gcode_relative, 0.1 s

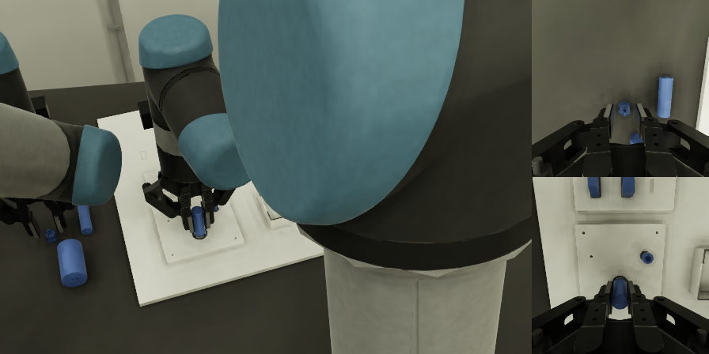R 429 3 52, 0 0 -100, 15 -99 0, 15. L 469 212 36, 0 0 -100, 15 -99 0, 25. Camera -126 4 716, 67 -12 -73, -17 -98 0

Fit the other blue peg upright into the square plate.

T1 G91 G1 X-0.2 Y0.0 Z-0.7 A0.0 B0.0 C0.0 S0.0
T2 G91 G1 X0.0 Y0.1 Z-1.4 A0.0 B0.0 C0.0 S25.0
